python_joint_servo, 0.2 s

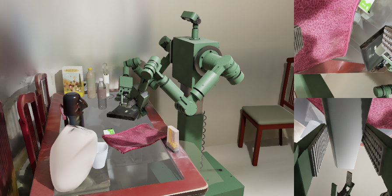R joints 129 -88 57 97 51 -78 -39, 468 -58 185, 25 77 -58, -96 15 -22, 40. L joints -138 -85 99 -90 -57 118 -65, 507 256 252, 1 -61 -79, 42 -72 56, 85. Camera 943 1678 878, -32 -88 -34, -94 34 0
right.servo_j([2.259, -1.533, 1.003, 1.686, 0.894, -1.358, -0.680])
right.gripper.move(0.040)
left.servo_j([-2.416, -1.475, 1.735, -1.567, -1.000, 2.061, -1.134])
left.gripper.move(0.085)

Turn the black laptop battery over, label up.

right.gripper.move(0.000)
left.servo_j([-2.384, -1.499, 1.751, -1.545, -1.025, 1.994, -1.202])
